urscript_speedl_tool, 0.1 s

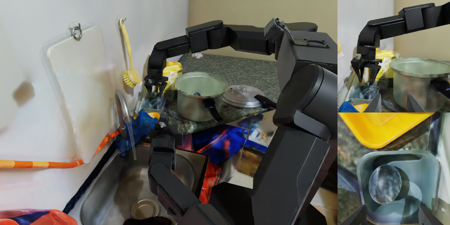R -66 560 970, -8 99 -6, -95 -6 31, 50. L 0 437 611, 11 -25 96, 99 -1 -12, 24. Camera 656, 0 57 82, 100 0 0

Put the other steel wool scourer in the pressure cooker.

speedl(in_tool([-0.002, 0.013, 0.031, 0.01, -0.01, 0.03]), a=5) # right
rq_move(128) # right
speedl(in_tool([0.000, 0.000, 0.000, 0.00, 0.00, 0.00]), a=5) # left
rq_move(192) # left
